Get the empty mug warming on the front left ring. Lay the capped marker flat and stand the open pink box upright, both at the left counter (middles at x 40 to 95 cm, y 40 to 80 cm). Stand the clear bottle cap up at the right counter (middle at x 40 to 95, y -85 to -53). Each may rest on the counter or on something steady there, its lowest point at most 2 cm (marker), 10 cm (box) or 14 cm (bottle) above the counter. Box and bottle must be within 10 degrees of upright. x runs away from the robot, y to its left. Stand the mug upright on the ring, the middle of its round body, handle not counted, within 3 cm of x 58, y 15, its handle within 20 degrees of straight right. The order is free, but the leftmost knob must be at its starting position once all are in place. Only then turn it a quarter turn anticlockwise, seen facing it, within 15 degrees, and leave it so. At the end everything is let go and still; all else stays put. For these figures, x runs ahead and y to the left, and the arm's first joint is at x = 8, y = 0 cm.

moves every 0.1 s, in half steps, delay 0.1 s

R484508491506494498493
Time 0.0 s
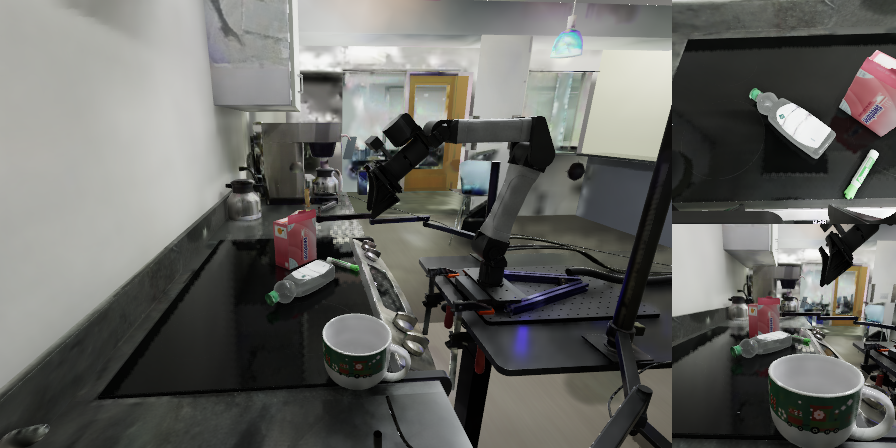C517 R522557457426567494494502600074

R467518484510486498493
R445530475518478495488
R430542471522474493494
R424546470526470493489
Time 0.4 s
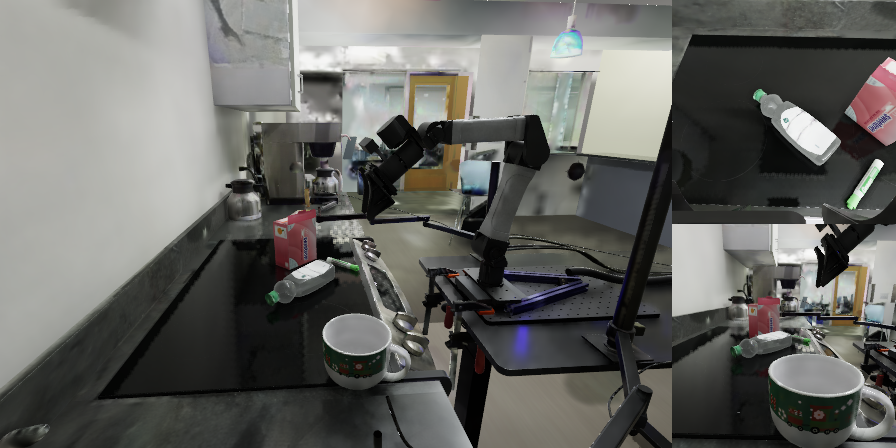C517 R517560454427568492487498599057

R423544472528470495500
R421540474528468497491
R421538474528468499500
R423540474528468497495
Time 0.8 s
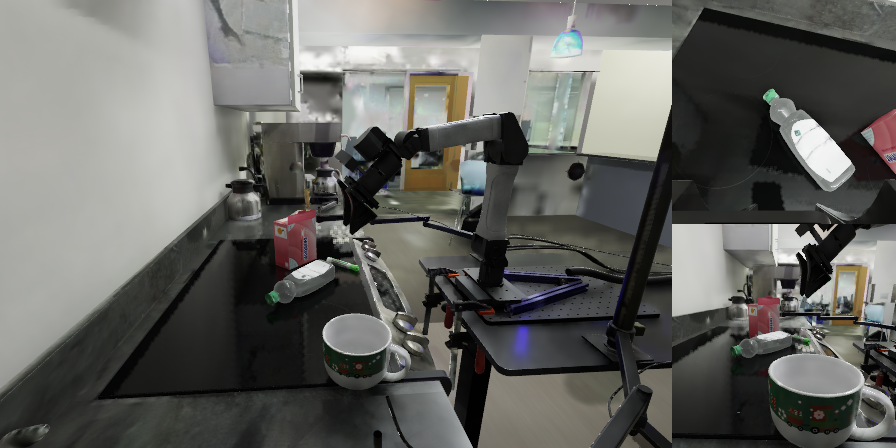C517 R506567449432572489472488595047

R425542474530468497500
R424544472530468495500
R427546474530468495500
R429550476530468493500
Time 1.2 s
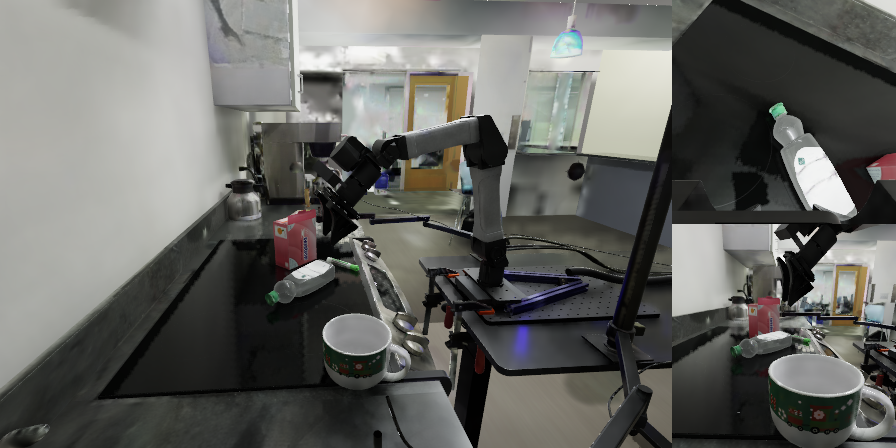C517 R493572444435574487457477587046

R433554475532468490500
R435558475531468488500
R441562475531468486500
R445566477533468484500
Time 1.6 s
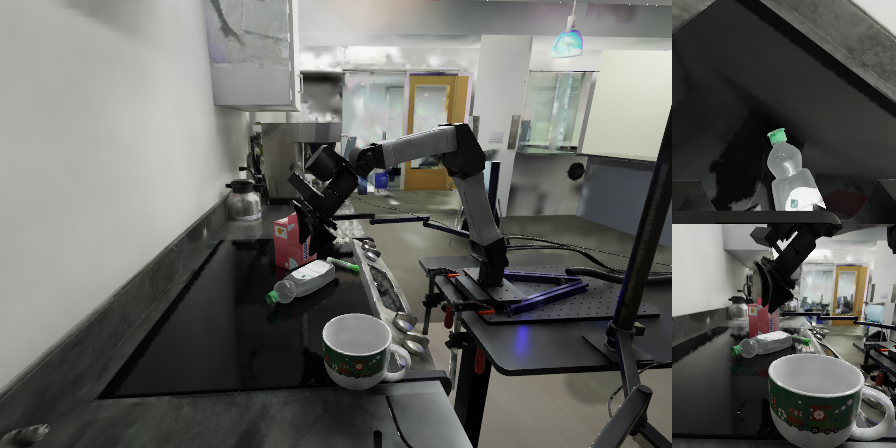C517 R478578439437576486443466575046

R453566480531470484500
R471556489527478485500
R484558495523482485500
R490556497519486485500
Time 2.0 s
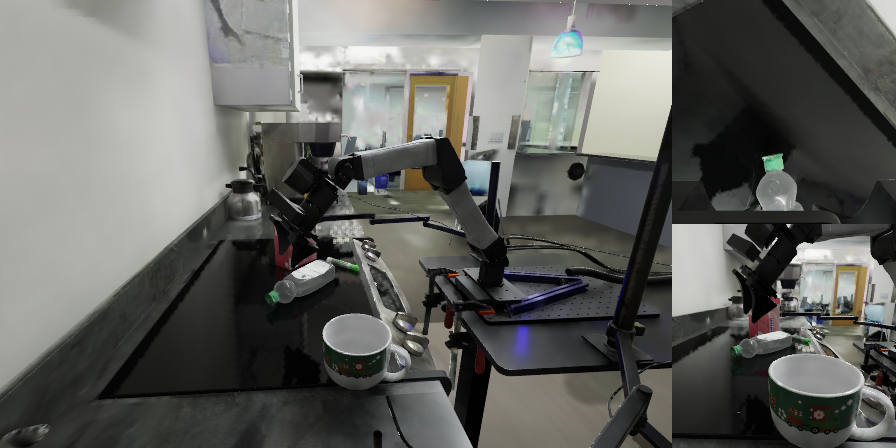C517 R470583436440579487434460563046

R488556497517486487500
R490556495515488485500
R498554496513490485500
R502550498511494487500
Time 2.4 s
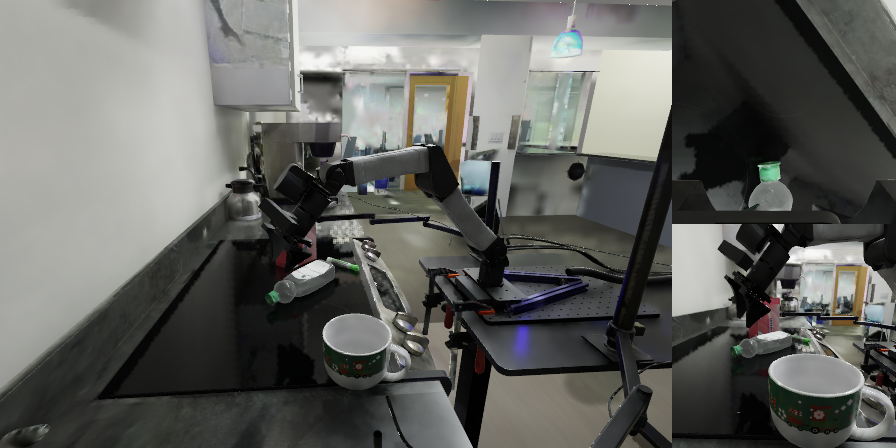C517 R465586435441580488430458558046

R506550500509496488500
R504550500507496490500
R502552500507498490500
R502554498507498490500
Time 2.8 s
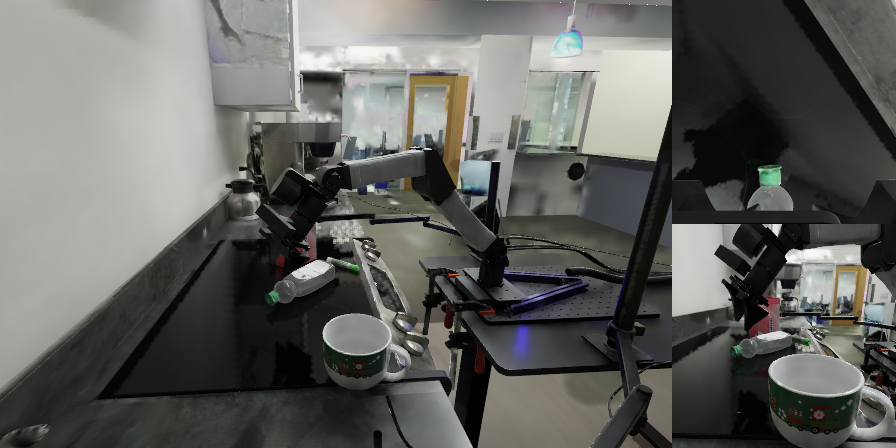C517 R465588435442581488429458556046

R500552498505498490500
R500544498506498492500
R502536498506498494500
R504530498506498494500
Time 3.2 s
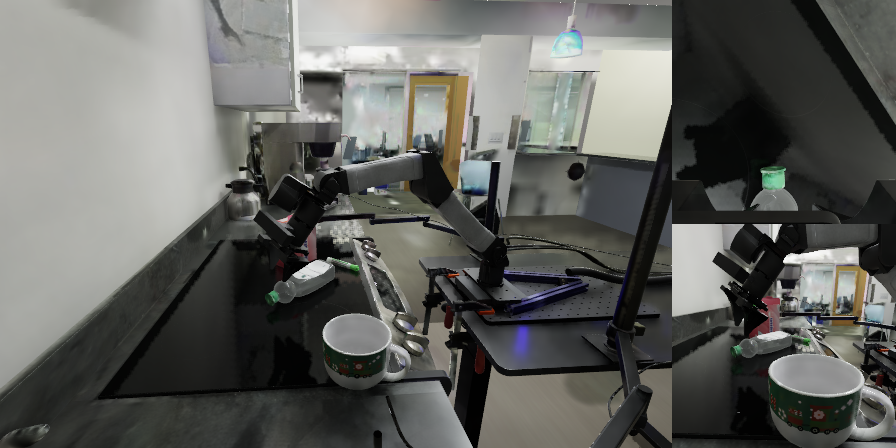C517 R465591435444582489428458556046

R504528498504498494500
R504528498504498494500
R504528498504498494500
R504528498504498494500
R504524500504500496500
R502514500
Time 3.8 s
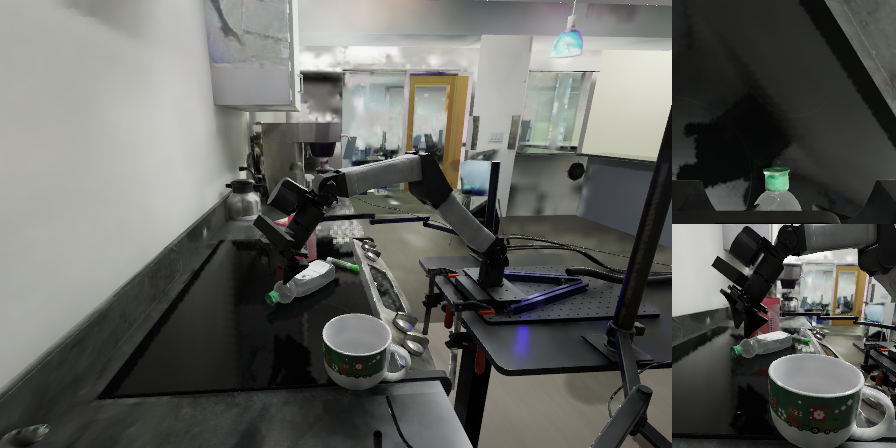C517 R465594434445583489427459554046

hold
hold
hold
hold
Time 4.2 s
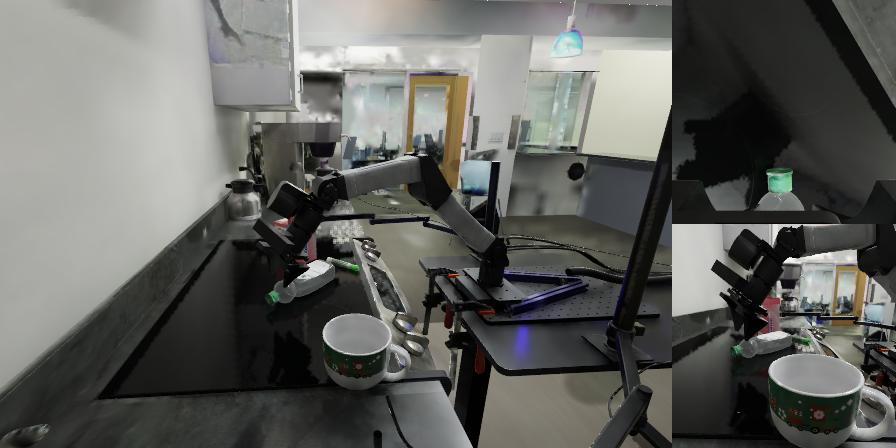C517 R465594434445583490427459554046

R492520508
R487536515
R487538515
R487550511
R487550511
R485546511
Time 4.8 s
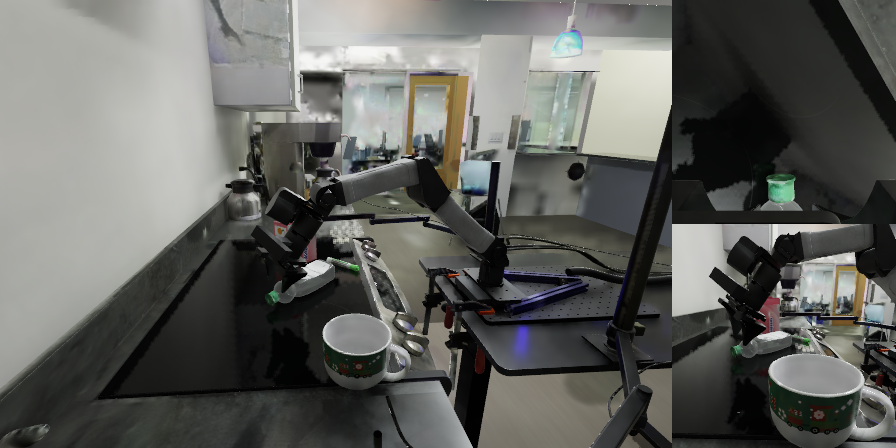C517 R463599434445583490427458554046

R487538511
R490528508
R492524506
R492526504
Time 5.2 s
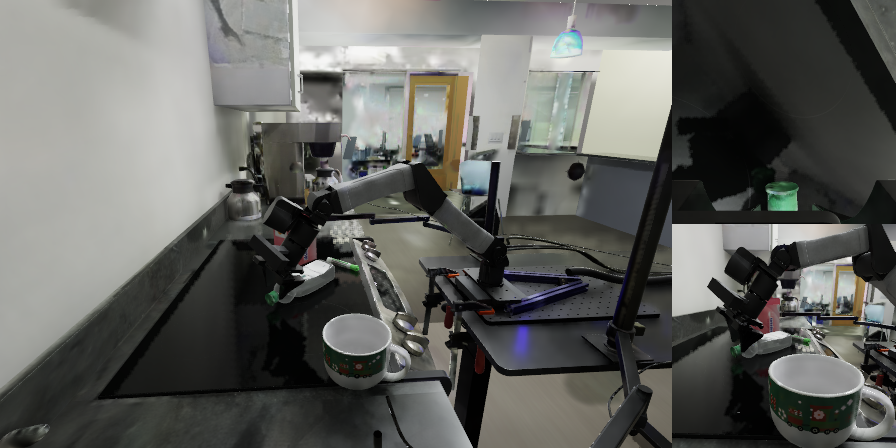C517 R462603435445583491427458554046

R492530504
R492534504
R492532504
R494522504
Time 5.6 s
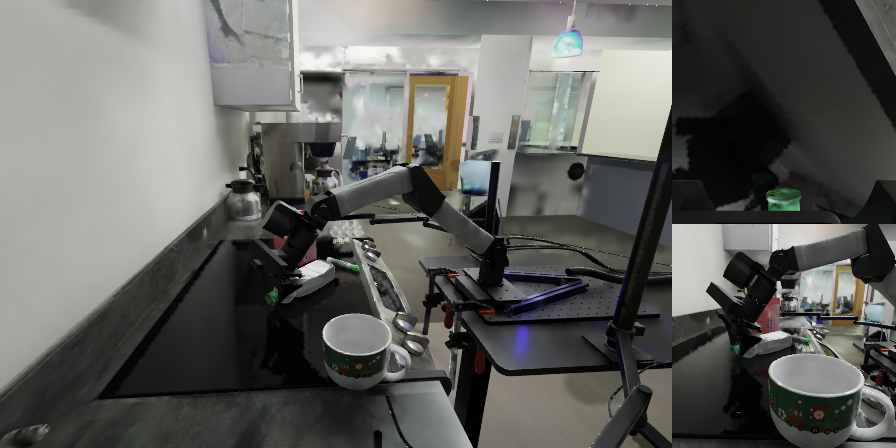C517 R461606435445583491427458554046

R494510504
R492502504
R492500504
R494500504
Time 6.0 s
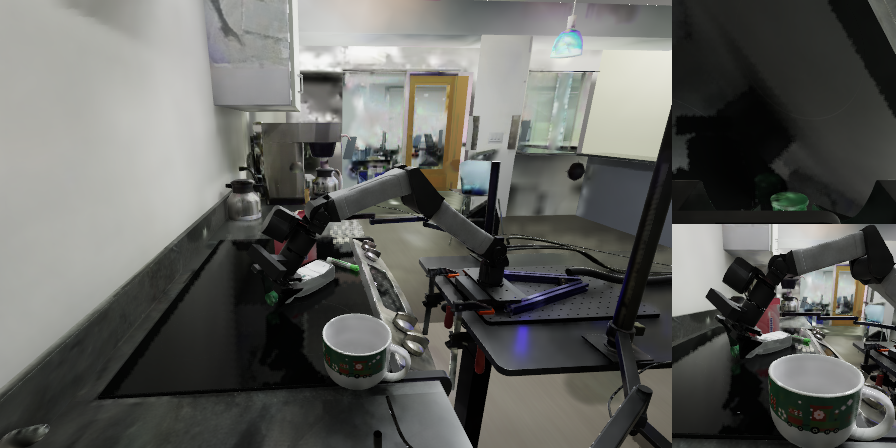C517 R461608435446584491426459554046

R494500504
R494500504
R496502504
hold
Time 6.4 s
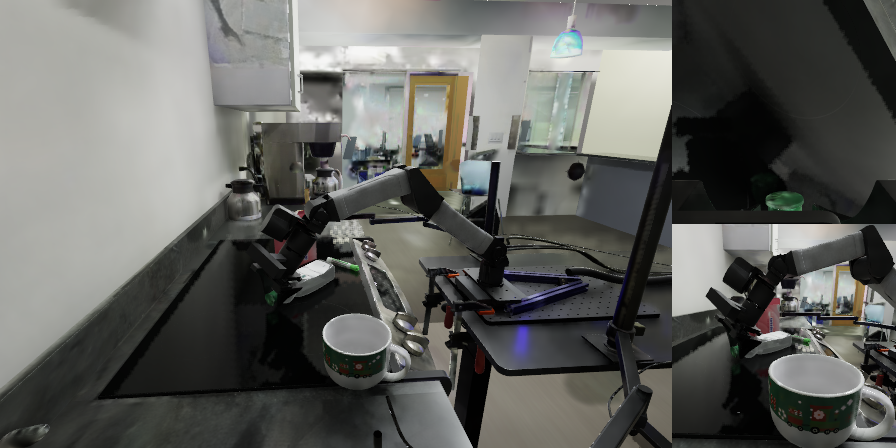C517 R460608436445583491427458554046

hold
hold
hold
R502502498500498498465
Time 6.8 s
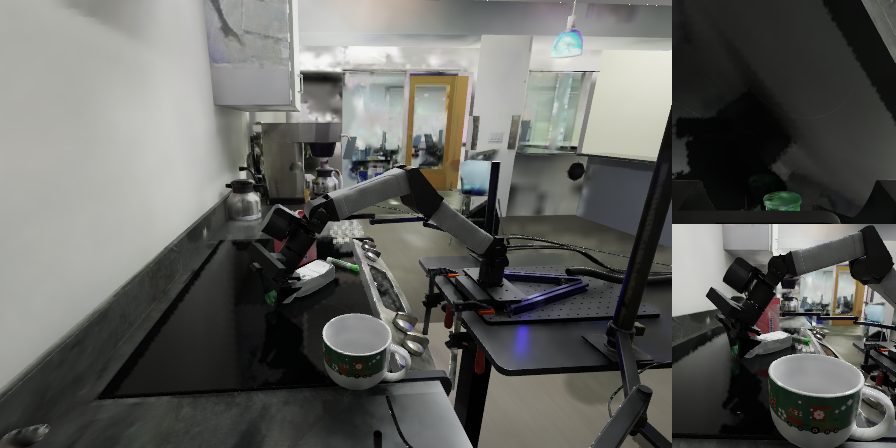C517 R460608436445583490427458554046

R502500498500498498465
R502500498500500498479
R502498500500500500484
R502498500500500498484
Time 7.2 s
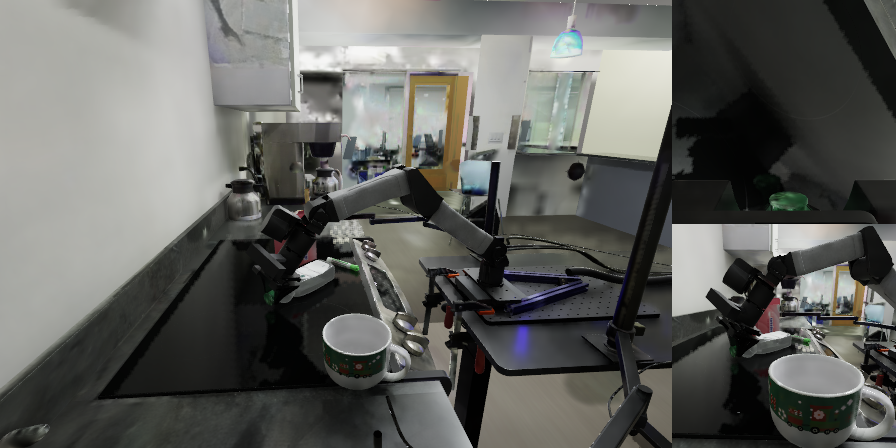C517 R460608436446583490427459554028

R502498500500500498484
hold
hold
hold
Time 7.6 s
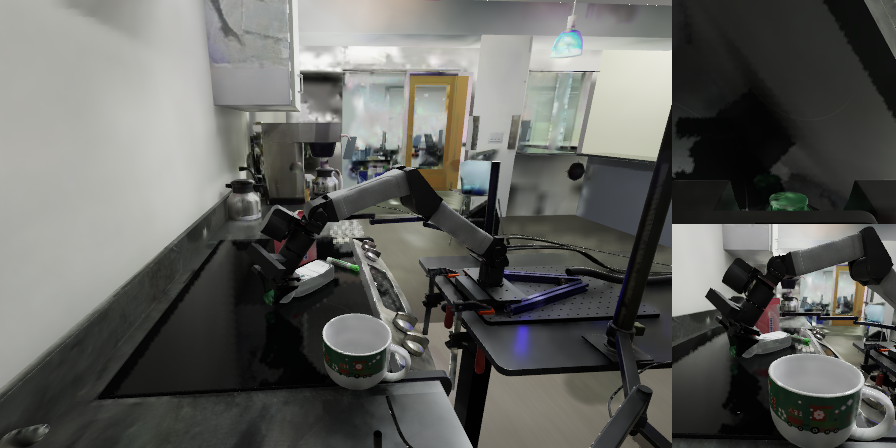C517 R460608436446583489426459554028

hold
hold
hold
hold
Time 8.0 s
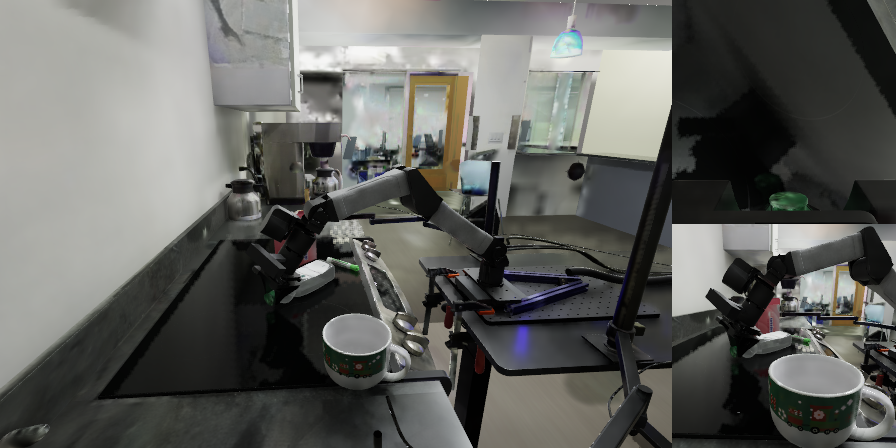C517 R460608436447584489426460554028

hold
R502480506
R504460510
R513440525502498504490
R520422541502496508490
R529408557504494510490
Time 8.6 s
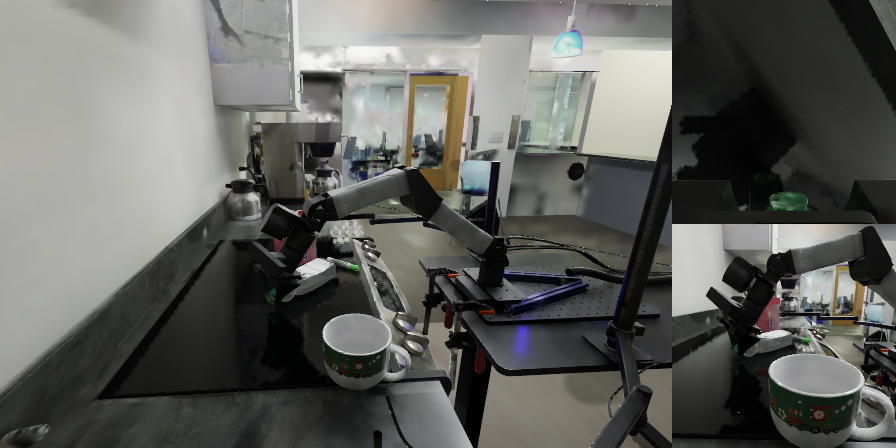C517 R462607437449585490424461553028

R529388563503492514490
R523378561503492518490
R525384555503490518490
R529396553503490516490
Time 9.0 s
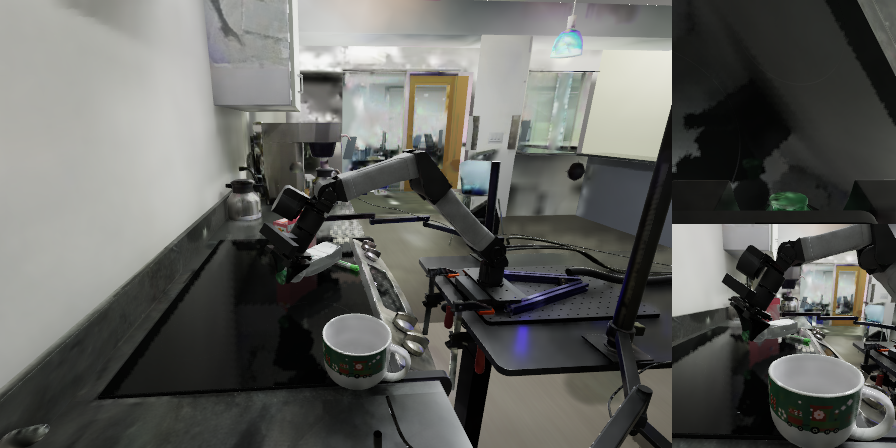C517 R467597447447584490425459551028

R533408552503490514490
R535416556503492514490
R537416558503494514490
R537416562501496516490
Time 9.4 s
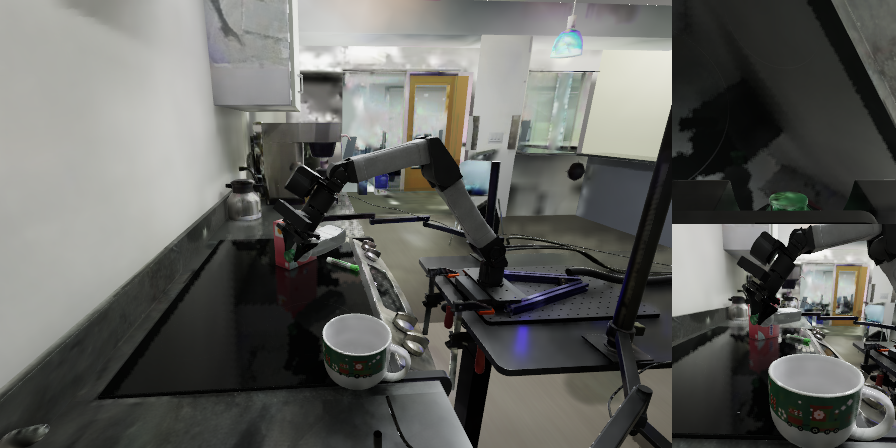C517 R471587456444582490425455549028

R537414562499498520490
R537418564499502520490
R535420564497504522490
R531422565497506526490
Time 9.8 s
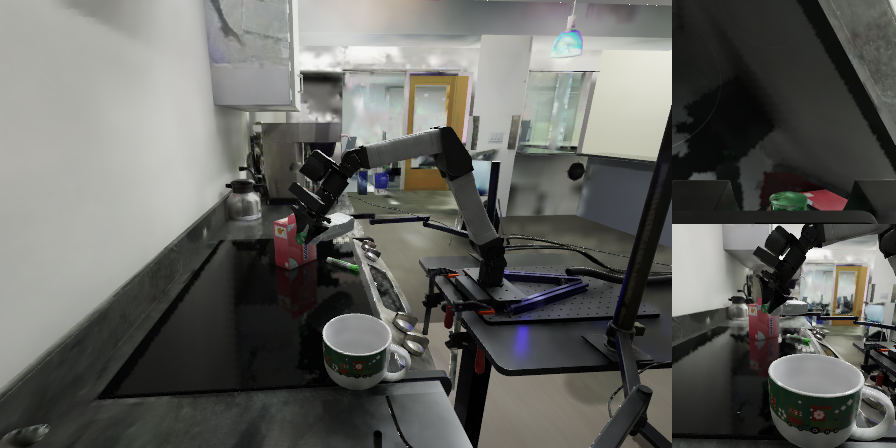C517 R478577468440579490429452551028

R531428565495508526490
R531430567493512526490
R529430569493514528490
R529432569492516530490
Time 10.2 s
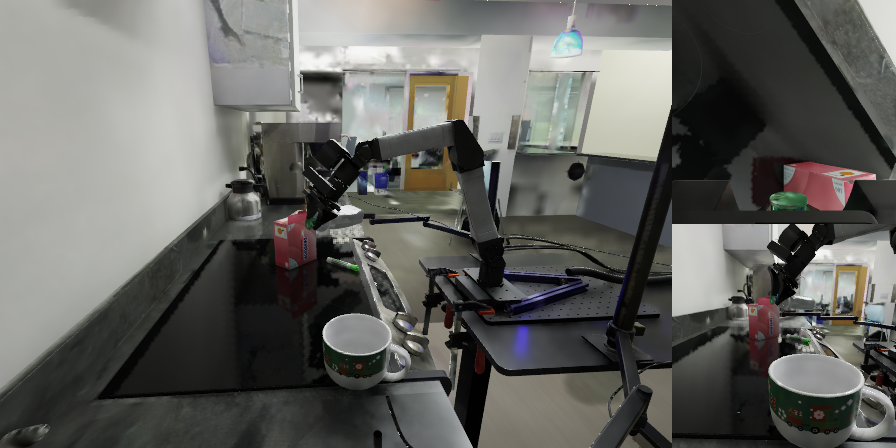C517 R483571480433574493436449557028

R531434569492518530490
R531436569490520533490
R531436569490520533490
R531436569490520533490
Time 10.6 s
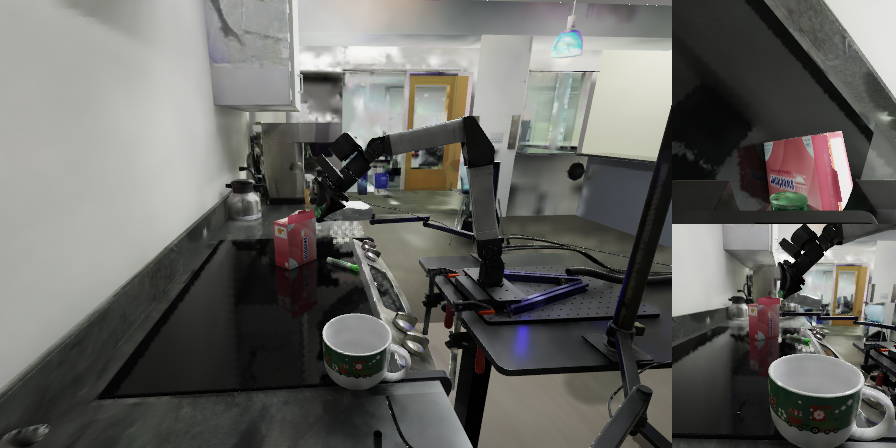C517 R488566490427568497447446565028

R529434567490520533490
R529434567490520533490
R531436565490518531490
R531436565492518530490
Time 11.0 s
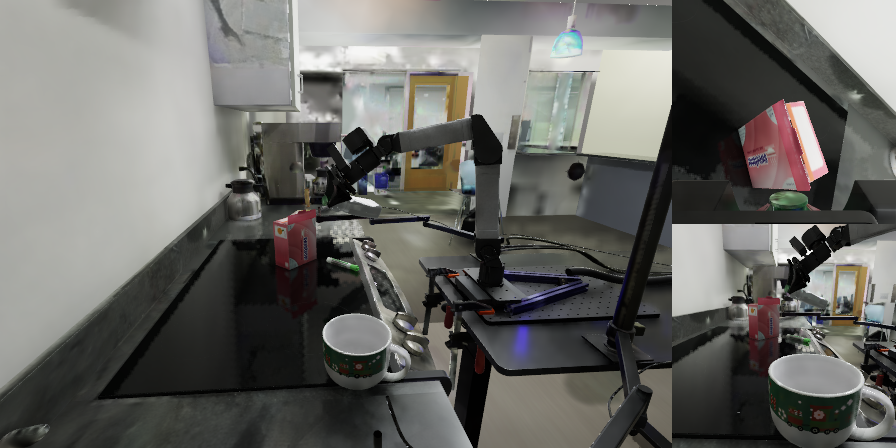C517 R493561503420560503461445574028

R531438565494516530490
R531438565496514530490
R529438565496512530490
R527436565497512530490
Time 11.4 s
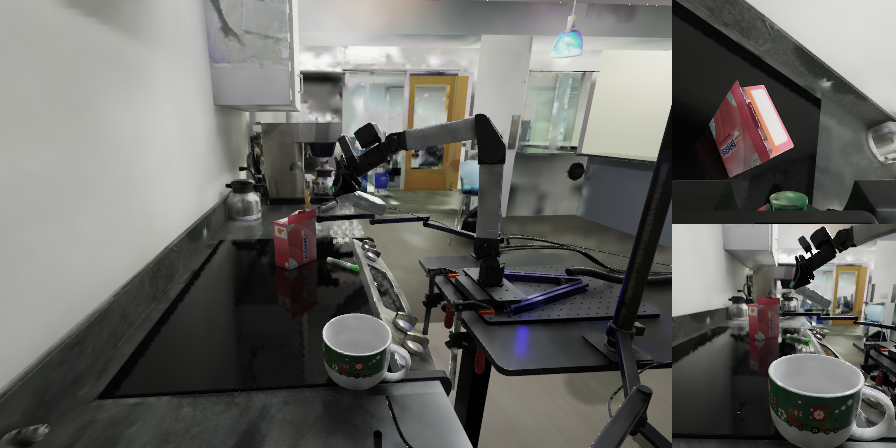C517 R498555518415551510477445580028

R527436563499510530490
R525434563501508530490
R523430563503508530490
R519426565505506530490
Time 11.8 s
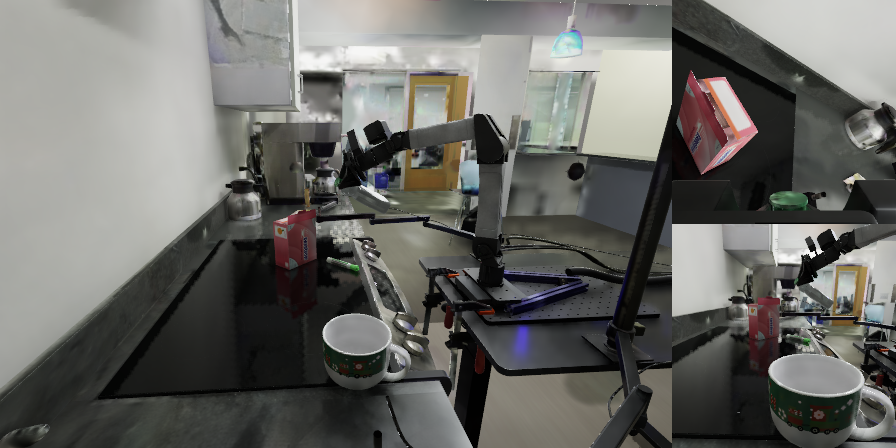C517 R502551529412544515487445583028

R515424565507504530490
R509420568509502530490
R504424572511502527490
R502434574511502525490
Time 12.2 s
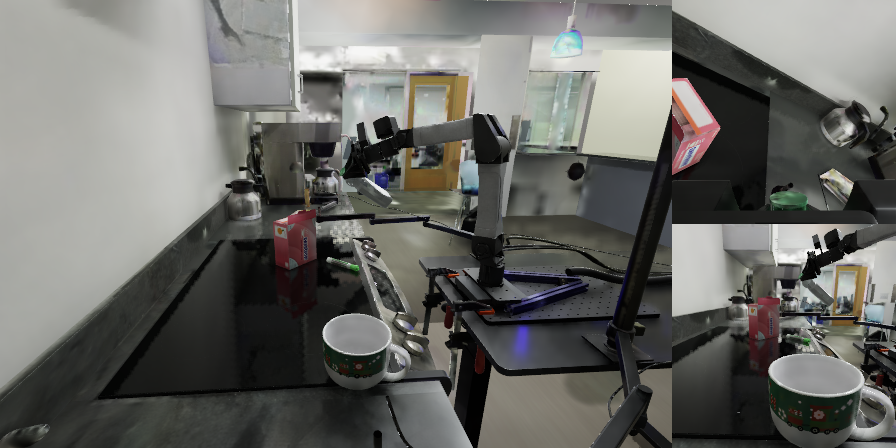C517 R506544541408535520497443582028

R502440574513500523490
R504440574513500523490
R504436574515498523490
R502432574517498525490
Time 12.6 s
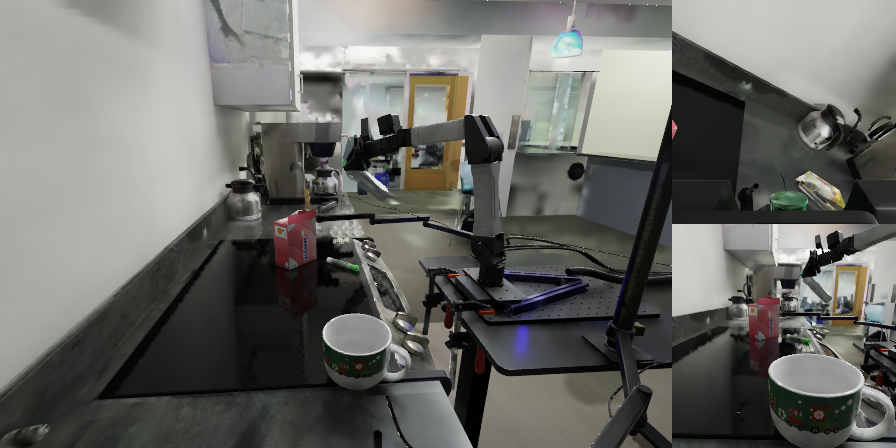C517 R507538556406525524505440580028

R502430574519496525490
R501432570519496525490
R502438572517498525490
R502442576515500527490
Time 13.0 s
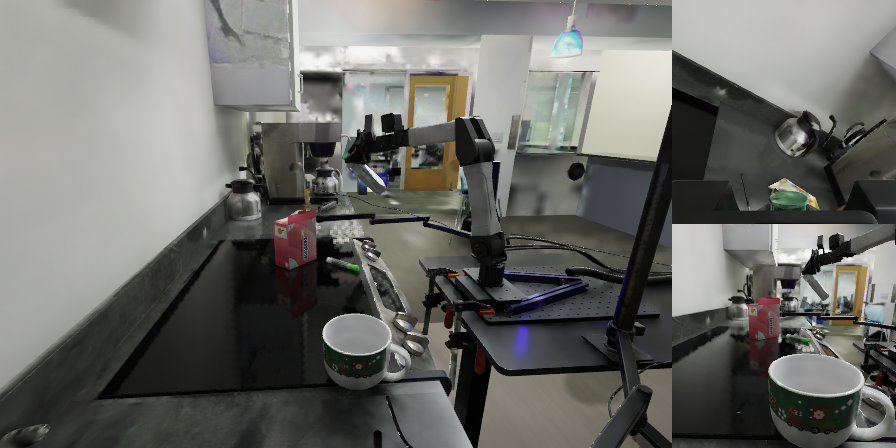C517 R508533568405516526510437577028

R502446574513500529490
R502456576508502534490
R502464576504504536490
R502472576498506540490
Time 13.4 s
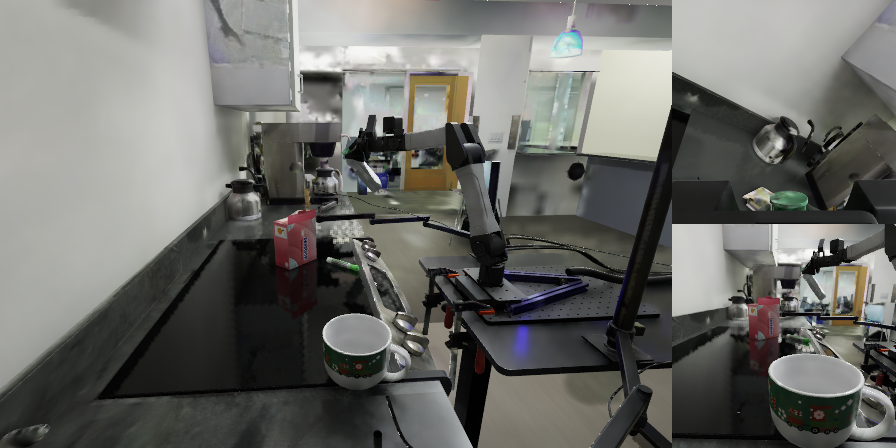C517 R508531582404505529520437575028

R502478576494508544490
R502486572490510549490
R503490568487512553490
R505494564483516555490
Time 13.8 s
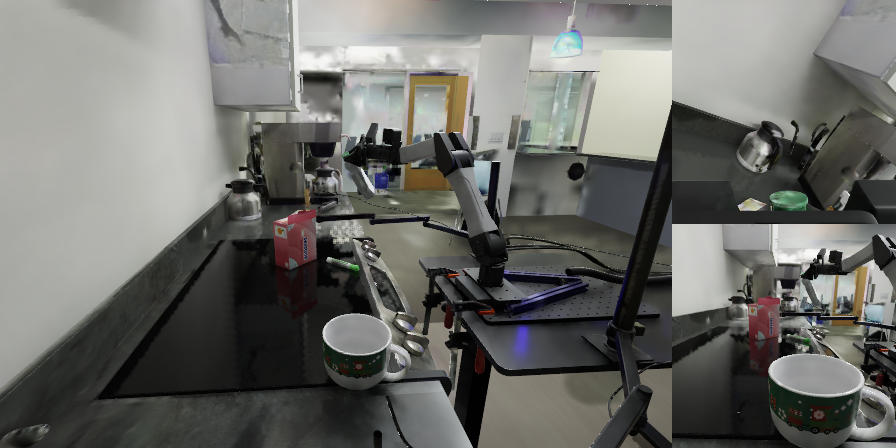C517 R507537596407490535535450579028

R507496560481516555490
R509494560481518557490
R511496560481518557490
R511498560479518557490
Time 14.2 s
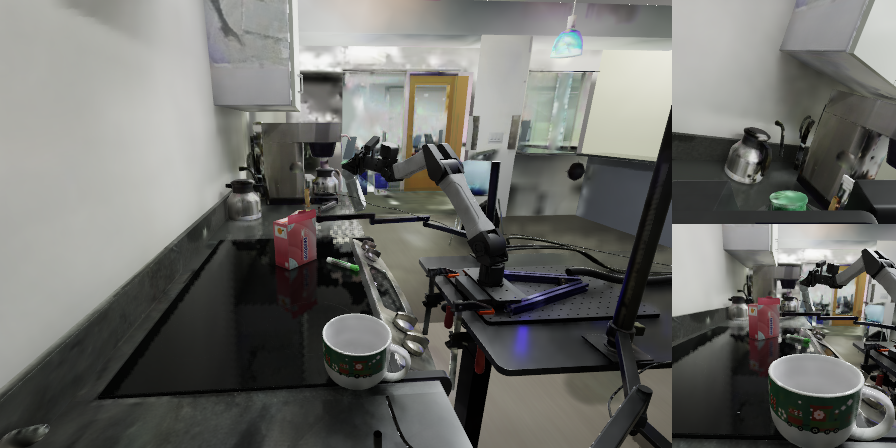C517 R506544605413478544549468581028

R509502558477518557490
R508508546482514549490
R508510532488510541490
R509508520492508532490
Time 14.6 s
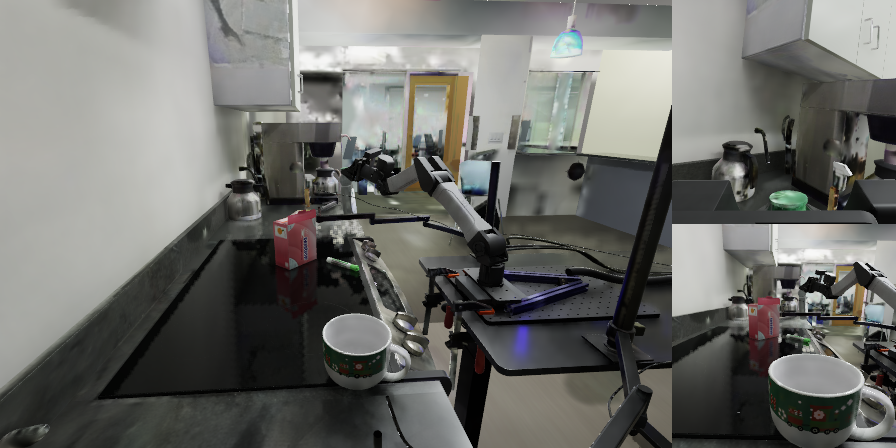C517 R505553615424467556561493579028

R508490510499506524490
R508484502503504518490
R508480498507502514490
R506484496509502512490
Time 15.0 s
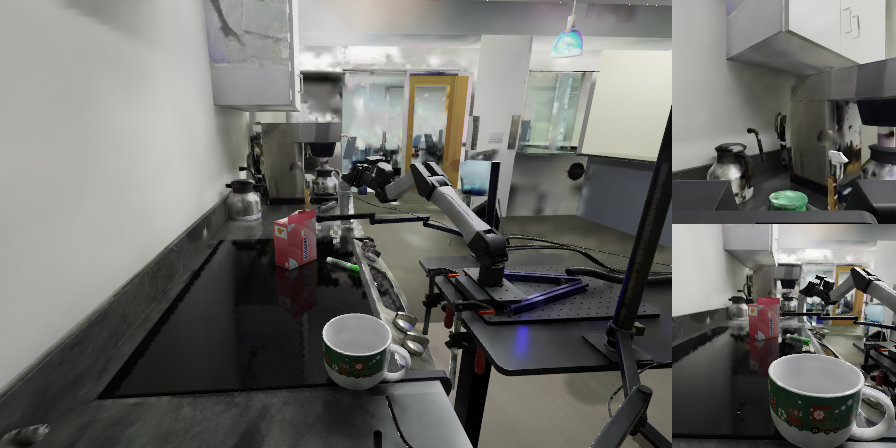C517 R506556617427465559563500578028

R506494496506502510490
R504502498504502508490
R504506498504502506490
R504510498502502506490
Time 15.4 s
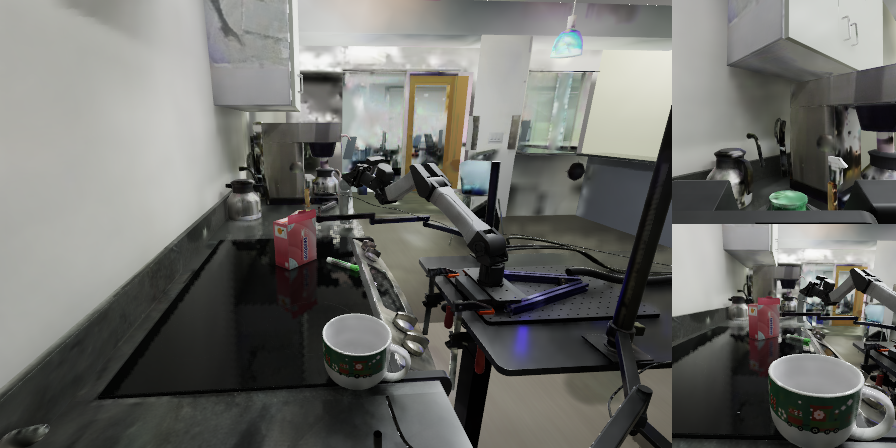C517 R506556617428463558563499578028

R506512498502502506490
R506510498502502506490
R506506498502502506490
R504504498
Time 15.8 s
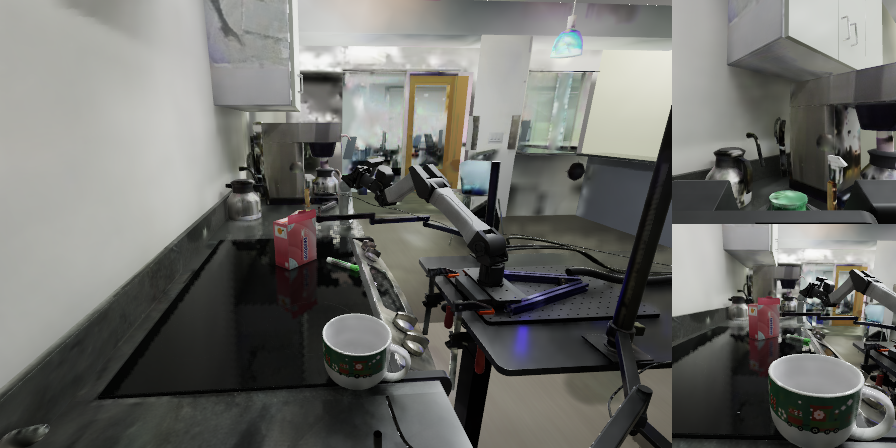C517 R506558617428462558563499578028

R504502496
R504502496
R506500498
R504502498
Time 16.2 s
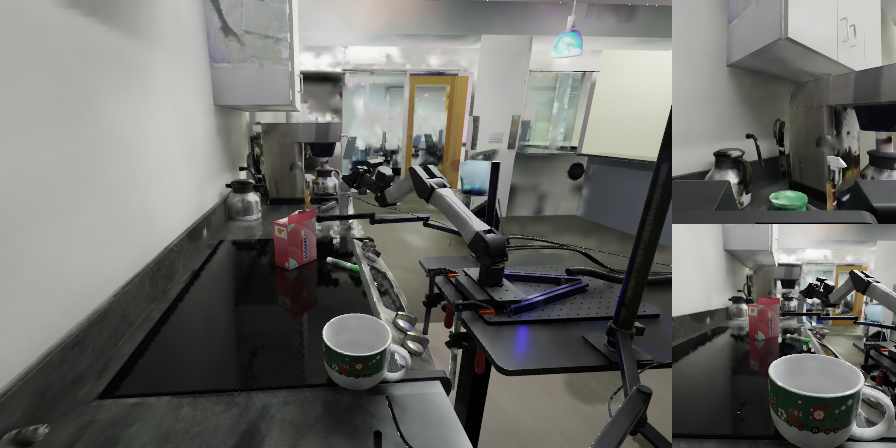C517 R506557617428461558563499577028

R502506498
R500506498
R502504500
hold
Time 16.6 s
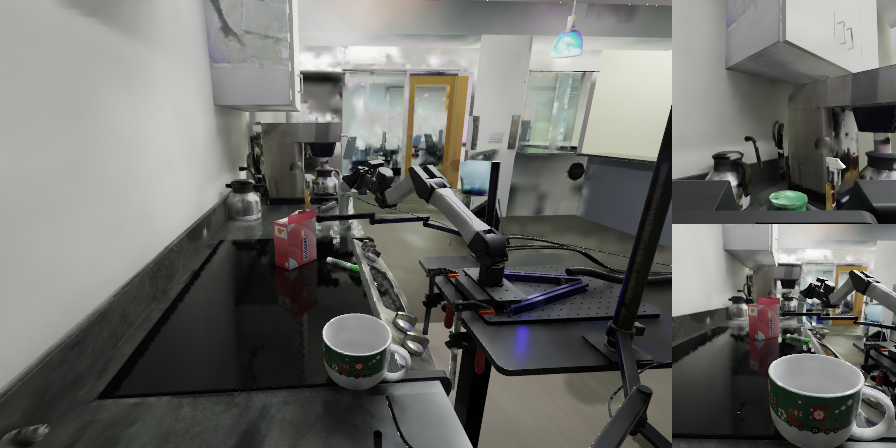C517 R507558617429460558564500577028

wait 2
R498504500
R498506500
R498508500
R500508502
R500508502
hold
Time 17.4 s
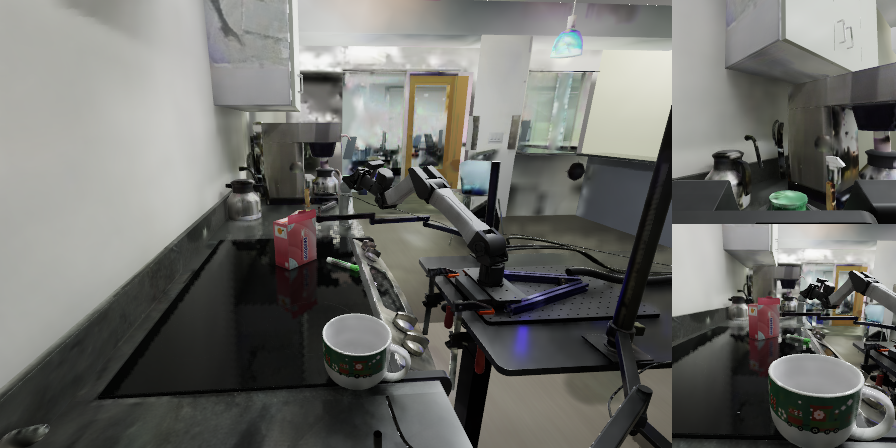C517 R507559617429460558564500577028

hold
hold
hold
R500500500500500500540
R500500500500500500540
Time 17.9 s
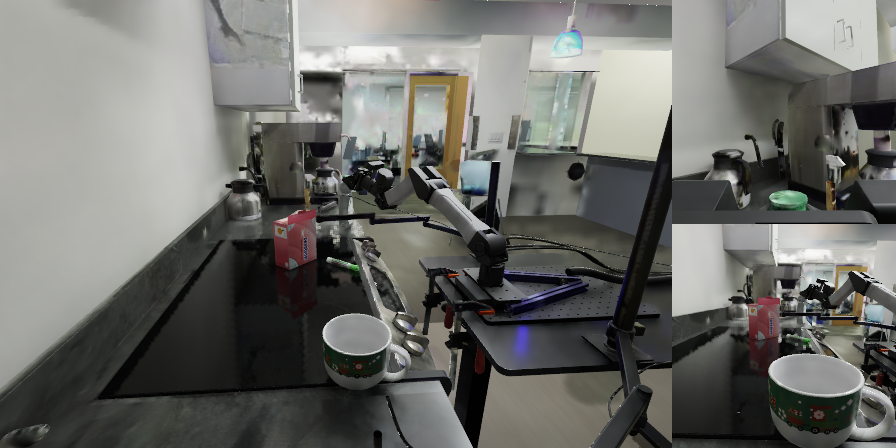C517 R507559617429460558564500577031

R500500500500500500540
R500502500500500498519
hold
hold
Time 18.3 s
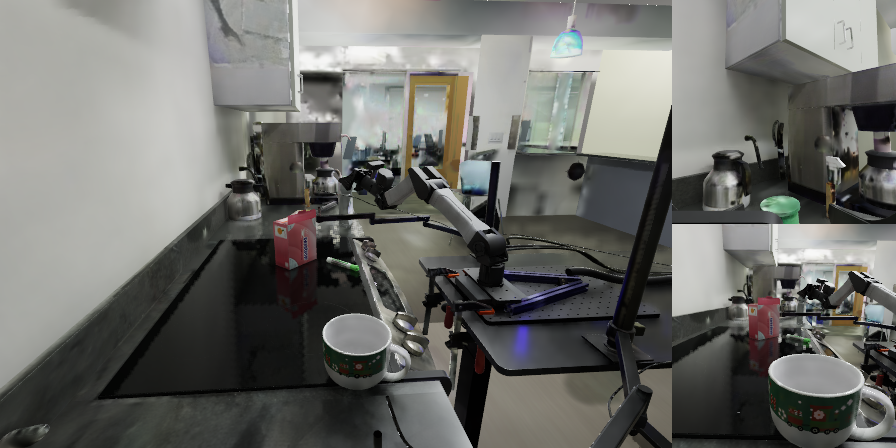C517 R507559617429460558564500577074

hold
R508484500
R516464499
R520438493
R521404485
R520374467502498500500
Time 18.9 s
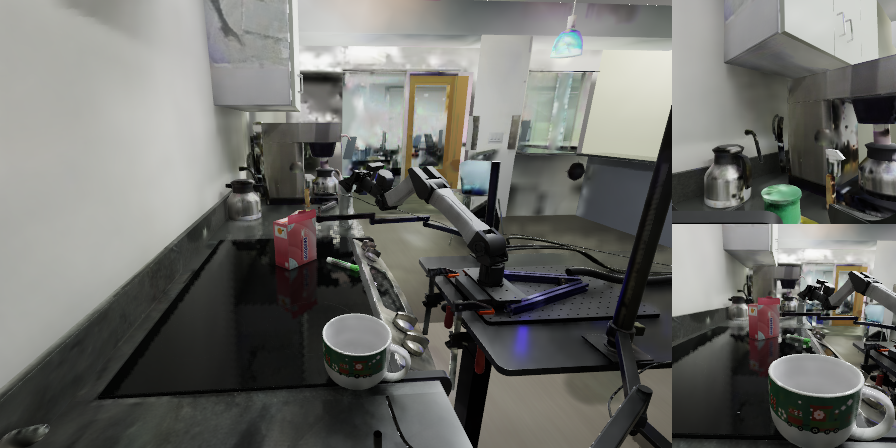C517 R507562617429463560564501577074

R517354449506498500500
R510386427502498494490
R504432416497496488490
R502480414491498484492
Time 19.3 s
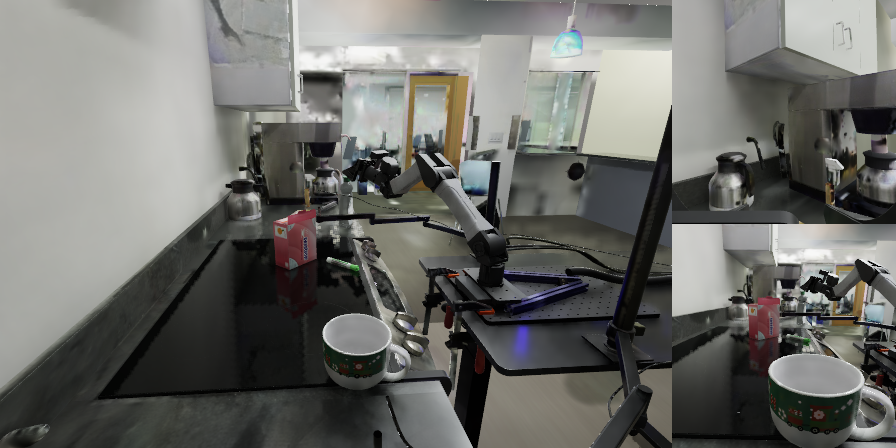C517 R511549610428465560564501577064

R492506412489498481500
R492514414487498479490
R496504416489500481500
R502488416493502482491
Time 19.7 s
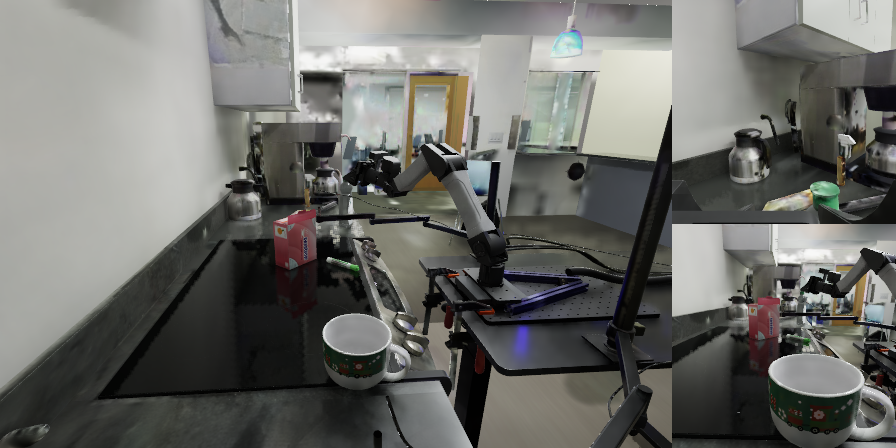C517 R510556597424479561562502578052

R506480418495502484500
R506484418493502482493
R504492418493502482500
R504500418491502480500
